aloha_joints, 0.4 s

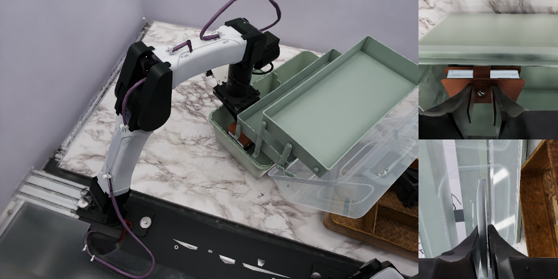R joints -42 63 17 18 -68 60, 263 -316 153, 87 46 -17, -12 -15 -98, 7. L joints -34 124 114 -81 -2 -91, 331 55 100, 0 6 -100, 84 -54 -3, 20. Camera -119 0 714, 49 16 -85, 30 -95 -1
[-0.591, 2.166, 1.981, -1.407, -0.038, -1.582, 0.24, -0.732, 1.091, 0.305, 0.311, -1.184, 1.052, 0.09]

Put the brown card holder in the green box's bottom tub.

[-0.591, 2.150, 1.974, -1.402, -0.039, -1.585, 0.11, -0.732, 1.091, 0.305, 0.311, -1.184, 1.052, 0.00]
